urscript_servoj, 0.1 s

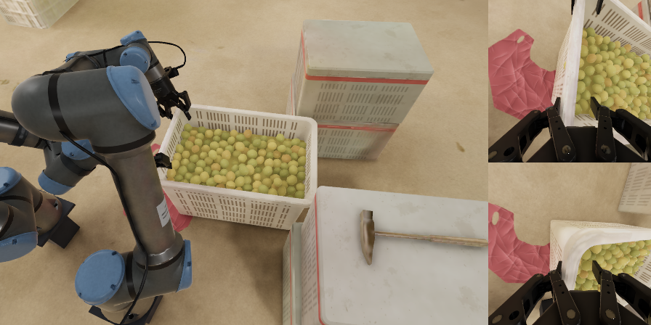R joints -57 -116 -88 -87 71 18, 535 27 278, -1 -47 -88, 51 -76 40, 56. L joints -131 -82 -145 -12 98 -65, 332 -66 285, 51 -11 -86, 51 -76 40, 56. Camera 42 -585 1073, 48 32 -82, 56 -83 0
servoj([-0.9948, -2.0331, -1.5338, -1.5201, 1.2465, 0.3193]) # right
rq_move(92) # right
servoj([-2.2838, -1.4311, -2.5373, -0.2178, 1.7108, -1.1261]) # left
rq_move(91) # left

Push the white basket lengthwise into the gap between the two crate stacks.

servoj([-0.9965, -2.0282, -1.5340, -1.5199, 1.2457, 0.3180]) # right
rq_move(91) # right
servoj([-2.2914, -1.4417, -2.5337, -0.2100, 1.7146, -1.1328]) # left
